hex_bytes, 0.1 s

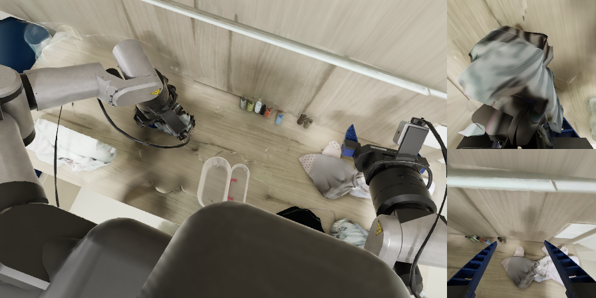R 339 650 203, 18 59 79, 97 1 -23, 102. L -182 862 327, 0 100 -1, -70 -1 -72, 58. Camera 906, 0 97 26, 100 0 0

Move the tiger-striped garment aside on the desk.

800800800800800800000800800800800800800D36
